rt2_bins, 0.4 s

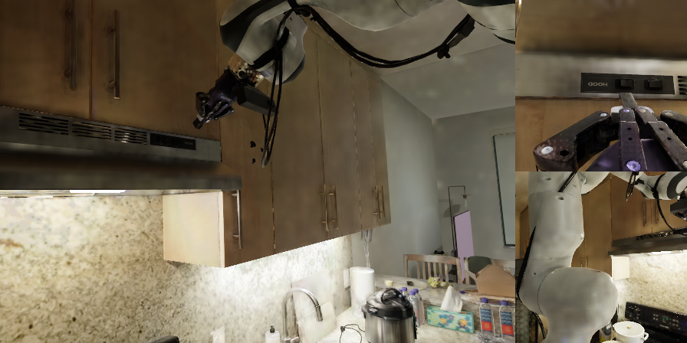R 718 -5 986, 81 22 -55, -27 96 0, 0. Camera 12 418 785, 75 -66 9, -66 -75 -4

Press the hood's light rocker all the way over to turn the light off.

0 134 130 118 128 128 128 255
